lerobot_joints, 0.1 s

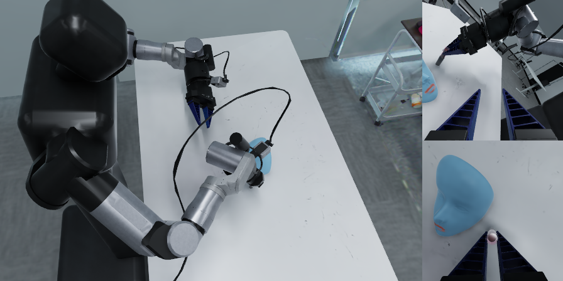R joints -49 -40 45 -96 -46 68 -70, 466 -87 81, 41 29 -87, 57 -82 -1, 17. L joints -18 42 -13 -89 122 75 134, 321 74 201, 2 -99 -16, -69 -12 71, 41. Camera 230 -629 1144, 9 55 -83, 99 -16 0
{"right_j1.pos": -49.3, "right_j2.pos": -39.6, "right_j3.pos": 45.1, "right_j4.pos": -95.6, "right_j5.pos": -45.9, "right_j6.pos": 68.3, "right_j7.pos": -70.3, "right_grip.pos": 16, "left_j1.pos": -17.7, "left_j2.pos": 42.2, "left_j3.pos": -12.8, "left_j4.pos": -88.7, "left_j5.pos": 121.8, "left_j6.pos": 75.0, "left_j7.pos": 134.1, "left_grip.pos": 40}

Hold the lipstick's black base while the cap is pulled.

{"right_j1.pos": -49.3, "right_j2.pos": -39.6, "right_j3.pos": 45.1, "right_j4.pos": -95.5, "right_j5.pos": -45.9, "right_j6.pos": 68.2, "right_j7.pos": -70.4, "right_grip.pos": 0, "left_j1.pos": -17.6, "left_j2.pos": 41.9, "left_j3.pos": -12.4, "left_j4.pos": -88.8, "left_j5.pos": 121.7, "left_j6.pos": 75.0, "left_j7.pos": 134.0, "left_grip.pos": 41}
